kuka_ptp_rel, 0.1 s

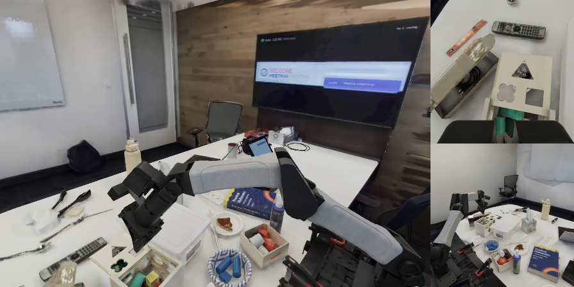R joints 33 152 140 -39 1 16, 515 350 216, 53 32 -78, 34 -93 -15, 0. Camera 92 542 669, 62 -71 -34, -75 -66 3

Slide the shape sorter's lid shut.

PTP_REL {A1 -0.07, A2 0.55, A3 -2.31, A4 6.04, A5 1.30, A6 -0.72}
